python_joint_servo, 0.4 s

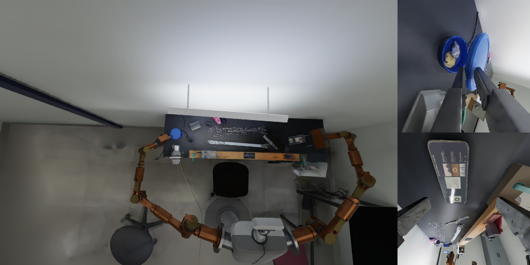R joints 51 39 -43 -38 143 81 71, 628 -571 109, -8 32 -94, -98 -21 2, 84. L joints 7 15 -45 -64 -132 56 -19, 626 614 98, 46 -65 -60, 34 -49 80, 10. Camera 456 387 1507, 15 -1 -99, 3 -100 2
right.servo_j([0.894, 0.673, -0.755, -0.664, 2.491, 1.409, 1.239])
right.gripper.move(0.084)
left.servo_j([0.117, 0.261, -0.786, -1.120, -2.298, 0.974, -0.333])
left.gripper.move(0.010)

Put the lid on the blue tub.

right.servo_j([0.886, 0.680, -0.757, -0.654, 2.490, 1.414, 1.244])
left.servo_j([0.144, 0.290, -0.782, -1.098, -2.309, 0.946, -0.300])
left.gripper.move(0.004)
